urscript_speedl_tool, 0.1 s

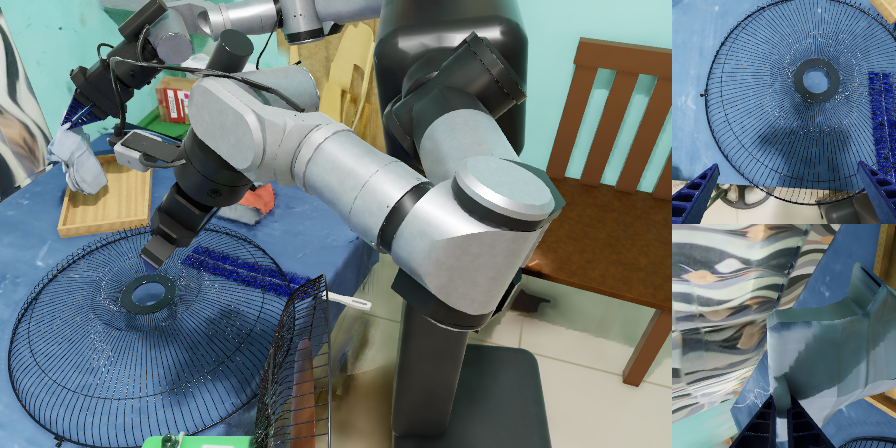R -540 633 1034, -81 57 -16, 55 82 12, 10. L -214 534 577, -51 83 23, 38 -2 92, 103. Camera 835, 0 66 75, 100 0 0

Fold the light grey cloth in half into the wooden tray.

speedl(in_tool([0.004, -0.008, 0.010, 0.00, 0.00, 0.00]), a=5) # right
rq_move(255) # right
speedl(in_tool([0.000, 0.000, 0.000, 0.00, 0.00, 0.00]), a=5) # left
rq_move(0) # left
